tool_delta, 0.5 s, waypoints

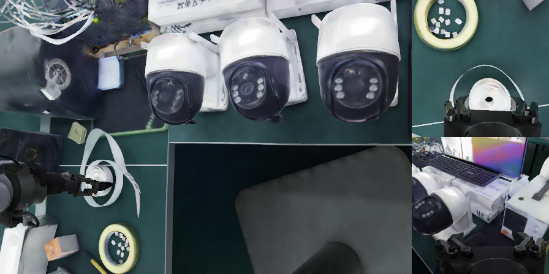R 125 504 129, -52 60 61, 76 1 65, 89. L -673 671 -43, 1 100 0, -98 1 19, 73. Camera 693, -48 87 7, 87 49 0

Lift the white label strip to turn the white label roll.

L495505506500500522479
